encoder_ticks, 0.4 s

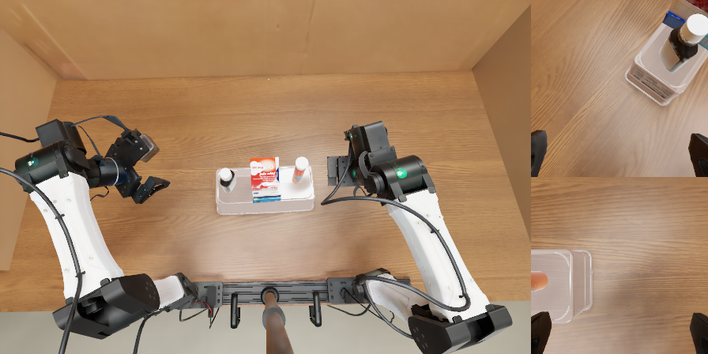R joints 15 77 77 -69 6 13, 296 -192 239, 41 -1 -91, 2 -100 2, 94. L joints 27 88 92 -86 36 75, 295 286 275, 36 -48 -80, -79 -62 1, 95. Camera 52 27 912, 32 -1 -95, -3 -100 0
2220,2920,2926,1267,2119,2190,94,2353,3045,3097,1067,2463,2903,95

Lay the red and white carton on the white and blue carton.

2219,2915,2927,1267,2105,2183,95,2353,3045,3097,1067,2463,2903,95
